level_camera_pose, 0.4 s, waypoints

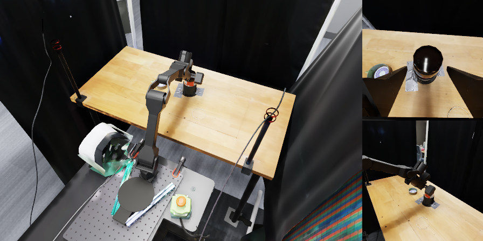R 40 905 1065, 23 72 65, 94 0 -33, 84. Camera 1031, 0 77 64, 100 0 0
R510726516523572565594500467084

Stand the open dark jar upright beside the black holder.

R511731521523572565594500467045
